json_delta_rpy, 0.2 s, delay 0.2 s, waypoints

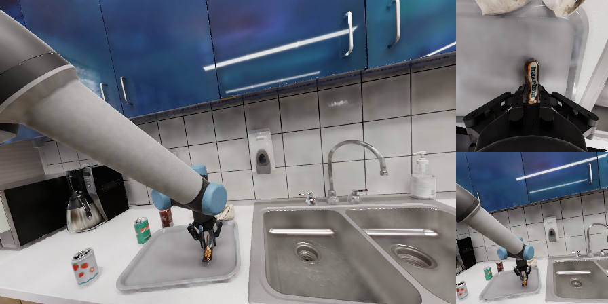R 520 -75 40, 0 0 -100, 21 -98 0, 27. Camera 47 -309 429, 97 22 -11, 20 -97 -14

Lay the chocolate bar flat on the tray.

{"arm": {"position": {"x": -1.2, "y": 0.9, "z": -9.0}, "grip": 0.59}}
